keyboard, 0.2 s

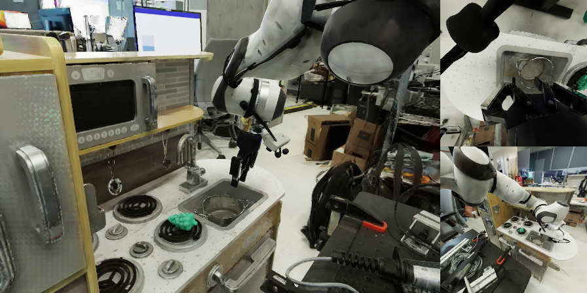R 75 414 785, -17 99 -4, -47 -12 -87, 52. Camera 533, 2 36 93, 100 -4 0

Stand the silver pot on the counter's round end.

> a3 f18 x25
